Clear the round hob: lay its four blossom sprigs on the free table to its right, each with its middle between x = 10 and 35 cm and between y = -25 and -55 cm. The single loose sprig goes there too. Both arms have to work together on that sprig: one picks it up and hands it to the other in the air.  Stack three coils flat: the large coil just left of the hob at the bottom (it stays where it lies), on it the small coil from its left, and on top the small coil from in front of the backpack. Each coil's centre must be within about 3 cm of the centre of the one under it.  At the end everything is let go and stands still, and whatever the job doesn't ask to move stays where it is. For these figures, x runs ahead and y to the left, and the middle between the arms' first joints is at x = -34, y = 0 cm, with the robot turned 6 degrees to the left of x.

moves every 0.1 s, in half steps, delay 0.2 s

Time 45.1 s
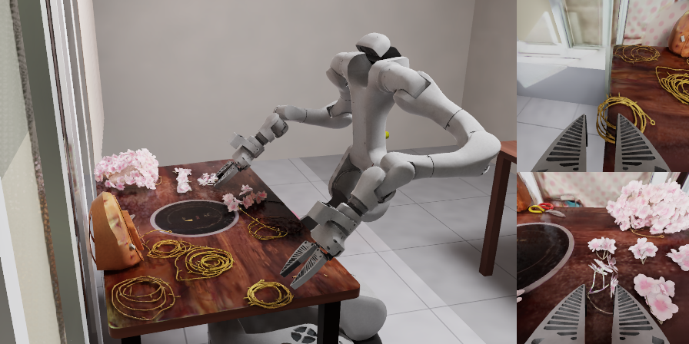C520 R457699762429566477469500595051e592646812 L520687560431567471461499592051e656607607

R503506497500500498508 L503500497
R501502494
R503502497
hold
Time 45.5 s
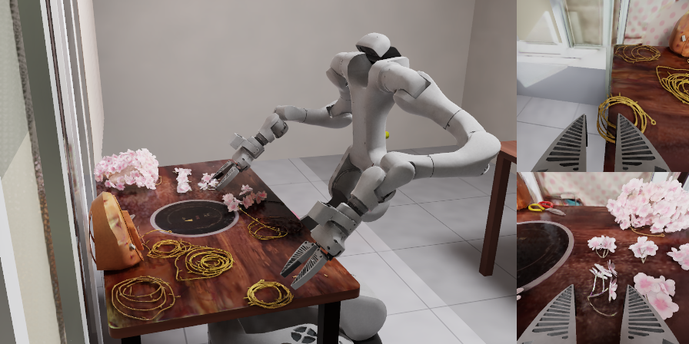C520 R457699762429567477469500595085e592646812 L520687560432567471461500592051e656607607

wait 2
R506470499 L483516492500500500495
R510438502 L466530486500500500495
R528410514498500510500 L450532477
R549404519497500516500 L443530469
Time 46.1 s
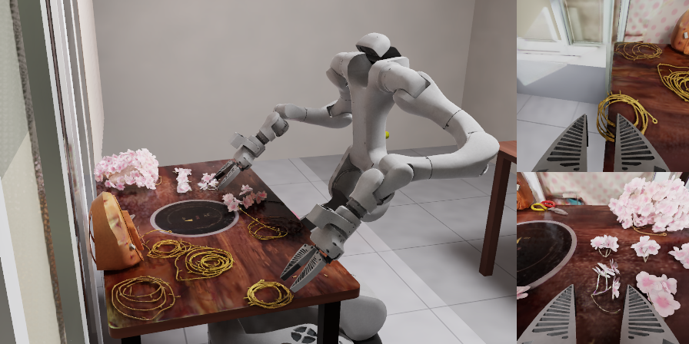C520 R459694762430568477469500595085e595645812 L518692559433568472461499592046e653608606

R571434522494500517500 L458524476
R573458524494502519500 L475514482
R551488519496502509500 L487512493
R526504512 L495508497
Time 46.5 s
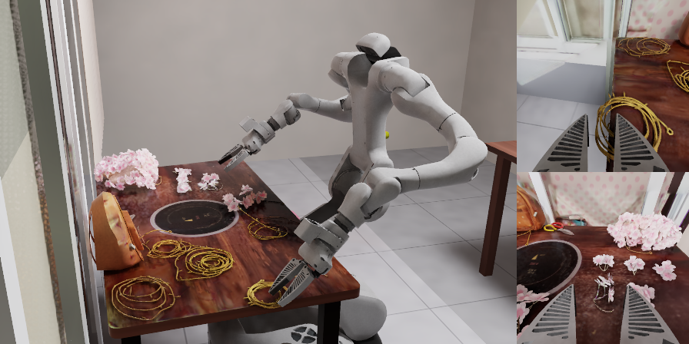C520 R468678765421556474469500595085e607639815 L511699556432568471460499592046e646610603

R505500507 L496502499498502502460
R499496506 L498502502500502502460
R498496508 L498502502500500502474
R498496508 L500502500500500500485
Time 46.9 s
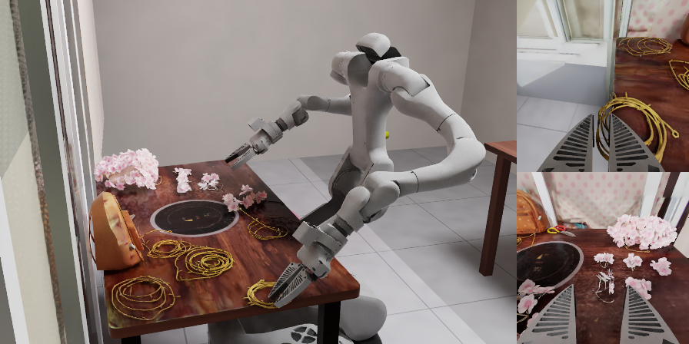C520 R472679765421556474469501595085e616634815 L510700555432567471461500592017e645611603

R499498504 L500502502500500500485
L500502502500500500485
L503484503
L507466504
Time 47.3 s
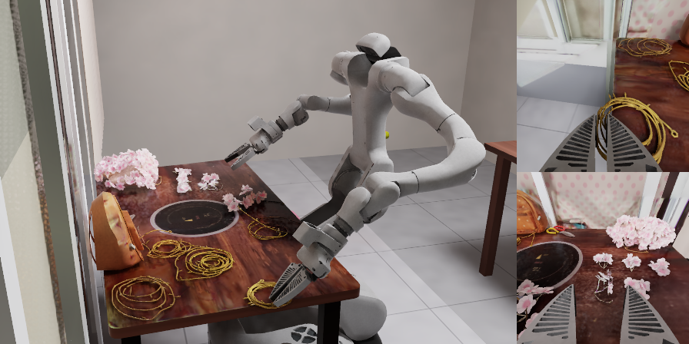C520 R472678766421556475469500595085e617634815 L510700555432567471461499592017e645610603

L511458505
L513460507
L509478506
L505498507
